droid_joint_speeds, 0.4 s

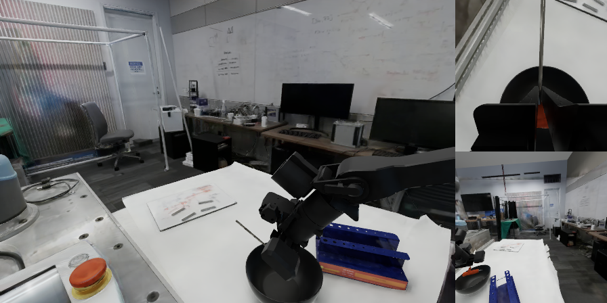R joints 26 126 102 -33 0 -1, 499 240 122, 50 23 -84, 45 -90 1, 3. Camera 234 530 490, 78 -53 -34, -57 -82 -2

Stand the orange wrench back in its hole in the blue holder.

[-0.06, -0.04, -0.05, -0.01, 0.00, 0.01, 1.00]
